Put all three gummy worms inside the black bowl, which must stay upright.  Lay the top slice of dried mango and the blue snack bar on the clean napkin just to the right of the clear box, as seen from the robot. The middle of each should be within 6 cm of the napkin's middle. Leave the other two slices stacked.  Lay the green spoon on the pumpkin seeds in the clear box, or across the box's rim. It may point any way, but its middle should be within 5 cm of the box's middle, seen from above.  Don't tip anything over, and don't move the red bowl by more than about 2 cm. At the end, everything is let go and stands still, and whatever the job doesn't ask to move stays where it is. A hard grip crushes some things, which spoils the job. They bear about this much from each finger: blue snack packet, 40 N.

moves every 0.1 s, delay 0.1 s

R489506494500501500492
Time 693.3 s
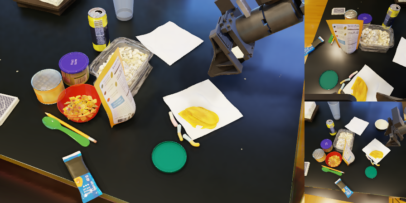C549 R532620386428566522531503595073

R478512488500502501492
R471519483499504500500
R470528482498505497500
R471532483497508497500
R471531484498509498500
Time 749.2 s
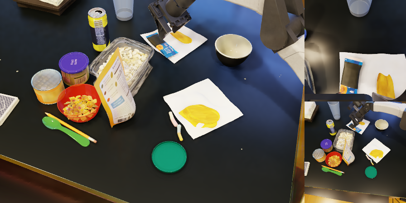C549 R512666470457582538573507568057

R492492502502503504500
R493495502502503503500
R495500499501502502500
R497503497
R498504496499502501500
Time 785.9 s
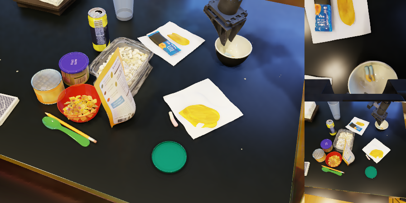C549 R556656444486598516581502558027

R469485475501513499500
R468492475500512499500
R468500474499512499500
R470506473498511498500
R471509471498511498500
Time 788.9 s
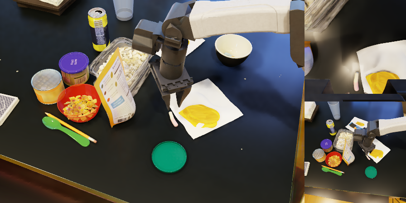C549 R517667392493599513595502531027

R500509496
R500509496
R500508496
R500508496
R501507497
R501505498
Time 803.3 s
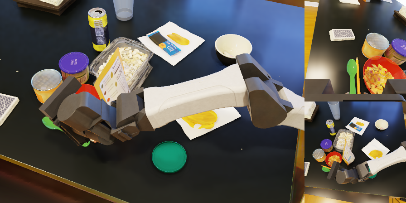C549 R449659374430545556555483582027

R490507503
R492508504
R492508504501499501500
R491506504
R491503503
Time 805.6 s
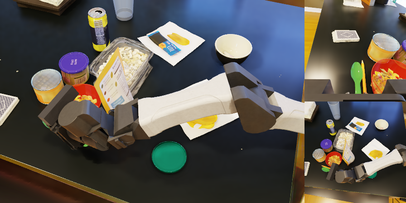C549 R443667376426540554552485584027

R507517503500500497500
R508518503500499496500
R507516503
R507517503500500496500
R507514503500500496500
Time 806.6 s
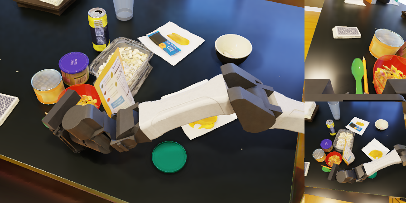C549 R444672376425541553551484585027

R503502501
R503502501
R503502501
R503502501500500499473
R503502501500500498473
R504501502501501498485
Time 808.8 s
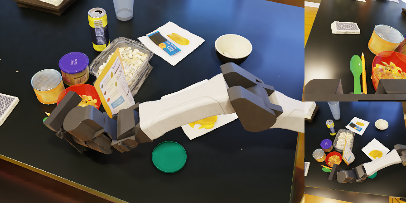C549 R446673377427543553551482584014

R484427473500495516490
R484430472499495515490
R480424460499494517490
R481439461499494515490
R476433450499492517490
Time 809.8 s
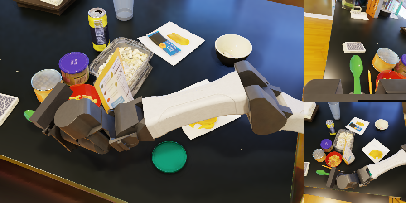C549 R442651366421534551548483586014

R509414493497493513490
R508421495496494512490
R509422501496494512490
R513433511496494509490
R517446518496495505490
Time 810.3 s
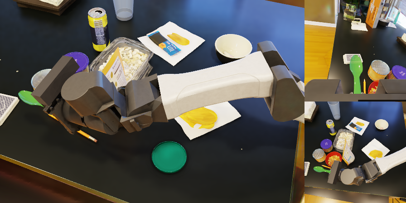C549 R446634365418530549546485587014

R517448520496495505490
R515447517496494507490
R516446514497493507490
R516447513497493507490
R516448515497494506490
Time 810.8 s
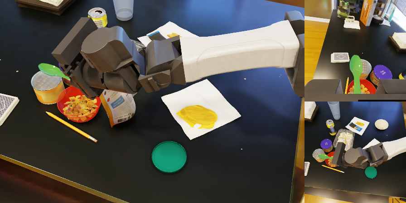C549 R457624380420535549546483587014

R515451517497494506490
R515453518497494506490
R515456519497493506490
R515458519497493507490
R515462520497493507490
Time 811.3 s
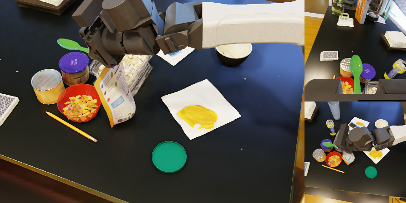C549 R466616394422539549545482587014

R515465520498493506490
R513470521498493506490
R512475522498492506490
R510482522498492506490
R507486521499492506490
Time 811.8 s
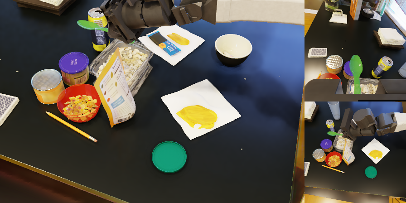C549 R476615410424543548545482588014

R502491519499492507490
R498494516500491508490
R496498514500491508490
R495501513500491508490
R493504512500492508490
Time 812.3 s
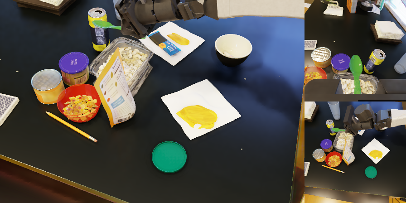C549 R481625423424546546543482589014

R491508512500492507490
R490514510500492506490
R489521510500493506490
R488532508499493504490
R489539507498493502490
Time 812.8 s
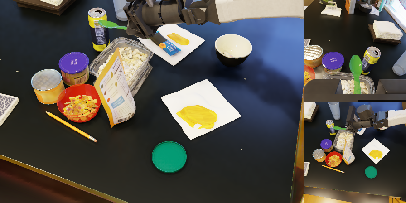C549 R483631431421542545542483589014

R488526501498493502490
R487520498499494504490
R484513498500494506490
R485514498500494506490
R487513497499495504490
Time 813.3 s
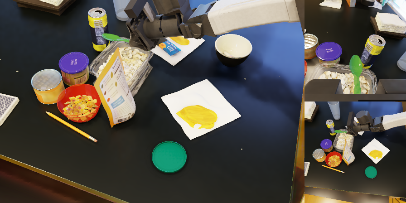C549 R484645435421544543539483590014

R488512496499495503490
R486507495500495505490
R485505495500495506490
R486506495499496505490
R487506495499496504490
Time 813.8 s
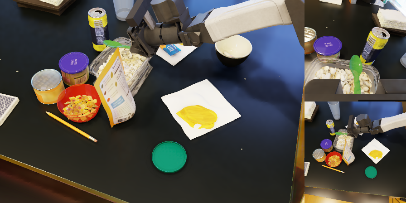C549 R484652436421545542539482591014

R487505495499496505490
R486503496499496505490
R486503496499496505490
R486501495499496505490
R486498495500496505490
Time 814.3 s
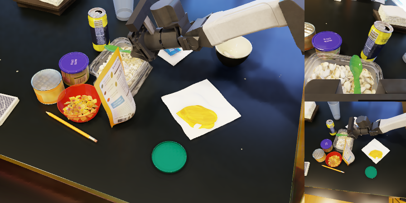C549 R484656436422546542538483591014

R486495495500496506490
R486495495500496506490
R486495495499496505490
R486495494499496505490
R487494495499496504490
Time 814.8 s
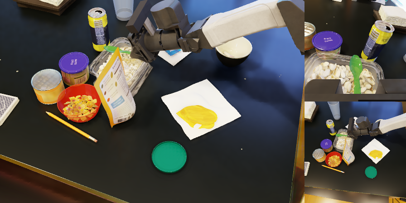C549 R484657436421545542538483591014

R489494496499497504490
R491494497500498503490
R493495498
R496495500
R498496501
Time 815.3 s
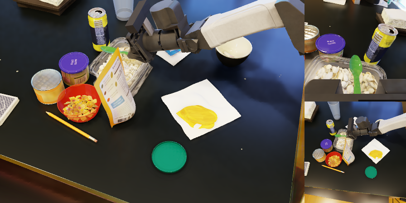C549 R482656436419543539536484592014

R499496501
R499496501
R499497501
R499497501
R500498501
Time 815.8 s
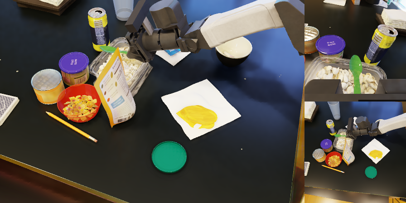C549 R482656436418543539536485592014

R500498501
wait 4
R500499500500500500540
R500499500500500500540
R500499500500500500540
R500500500500500500519
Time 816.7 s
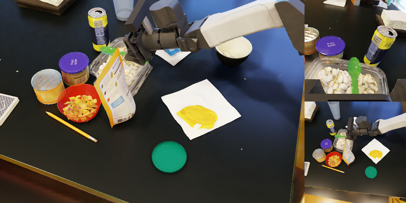C549 R481655436418542539536485592040

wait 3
R498480501502500504500
R496460503504500507500
R504450504503500506500
R513441505502500504500
R520444504502500503500
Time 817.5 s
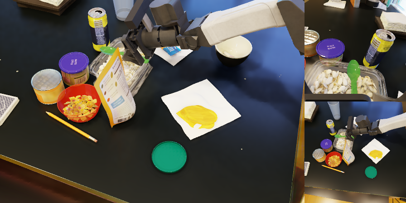C549 R482652436418542539536485592059

R519450506502499504500
R520463507
R515478504
R514485501501499499500
R515488499
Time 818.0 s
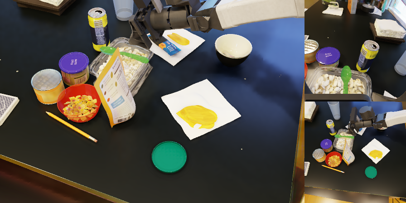C549 R487640438418540540537485592059

R515485500501498499500
R516482501
R517483501501499500500
R517486500
R516490499
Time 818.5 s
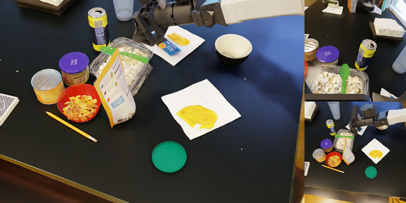C549 R489637438418541540537485592059

R514494498
R513497498
R512499497
R512499497
R512499497
R512499497
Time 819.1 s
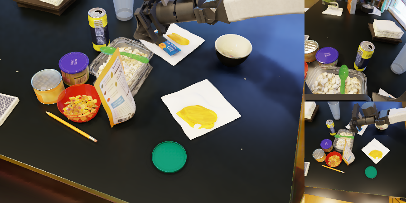C549 R490636438418541540537485592059

R508497499
R504497499
R502499499
R501502499
R501503499
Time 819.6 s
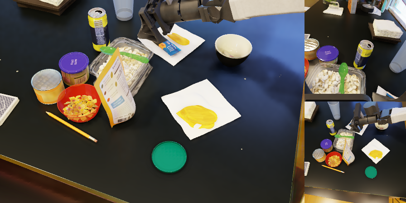C549 R493634438418541539536484592059

R501502500
hold
hold
hold
hold
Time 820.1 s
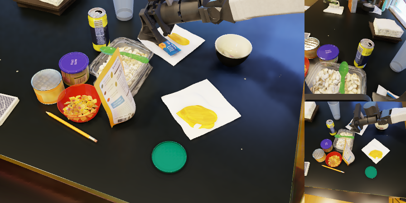C549 R493635438418542539536484592059

hold
hold
hold
hold
hold
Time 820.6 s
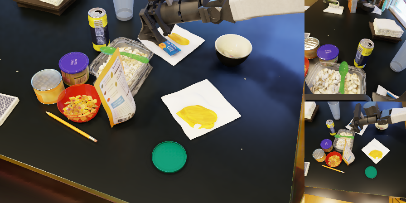C549 R493635438418542539536484592059

hold
hold
hold
hold
hold
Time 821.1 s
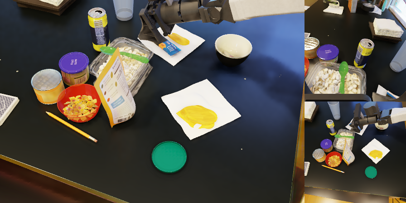C549 R493635438418542539536484592059

done
